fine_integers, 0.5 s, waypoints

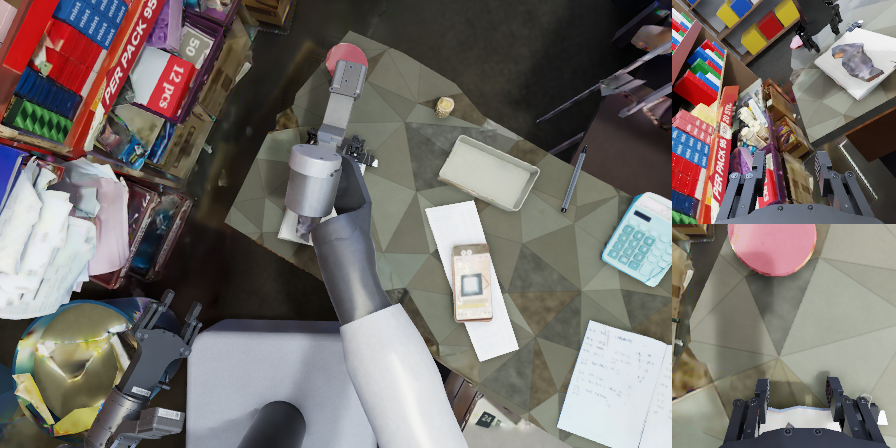R 622 -163 671, 40 -9 -91, -24 -97 -1, 47. L 356 65 770, 88 -42 -20, -45 -64 -63, 41. Camera 453 -200 1504, 3 5 -100, 0 -100 -5
62224,-16264,67109,30093,-3706,6390,4691,35637,6528,77040,-19542,12517,-18728,4052

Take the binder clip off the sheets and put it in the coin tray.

52955,-14095,66960,30056,-3681,6348,4628,34132,206,70884,-13330,16051,-17515,3978
